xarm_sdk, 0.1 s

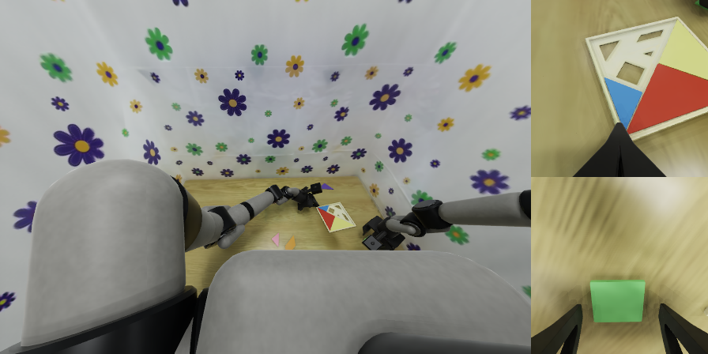R 294 -367 22, 0 1 -100, 84 54 0, 60. L 460 -183 17, -10 -85 -52, -99 12 0, 0. Base. Camera 64 60 624, 69 0 -72, 0 -100 0
right.set_servo_cartesian([294.1, -366.9, 21.6, 179.8, -0.5, 122.5])
right.set_gripper_position(568)
left.set_servo_cartesian([459.7, -183.3, 17.1, -179.7, -58.4, -97.2])
left.set_gripper_position(0)
base.move(0.0, 0.0, 0.0)

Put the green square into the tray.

right.set_servo_cartesian([291.2, -370.0, 18.3, 180.3, -0.5, 122.3])
right.set_gripper_position(584)
left.set_servo_cartesian([459.2, -182.1, 15.3, -180.1, -57.9, -96.6])
base.move(-0.1, 0.0, 0.0)
